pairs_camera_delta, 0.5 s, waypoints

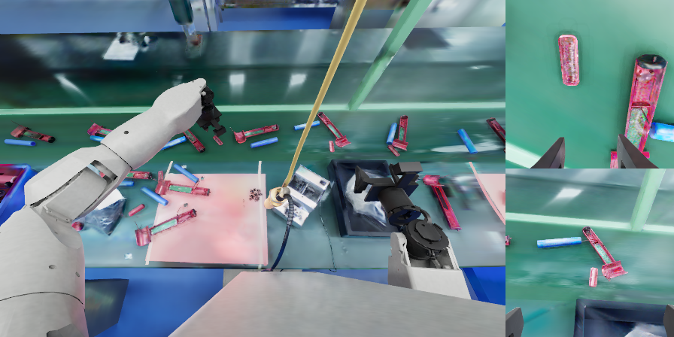R 355 1 513, 5 -71 71, 99 -5 -11, 89. L -194 -184 786, -11 33 94, -77 57 -29, 33. Base. Head 0 62. Camera 748, 0 -46 -89

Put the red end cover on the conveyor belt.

R: position x=+0 y=+0 z=+0 | L: position x=-2 y=+6 z=-21 rotation rx=+0.0 ry=+0.0 rz=+0.2 grip=+1 | head pan=+0.0 tilt=+0.1
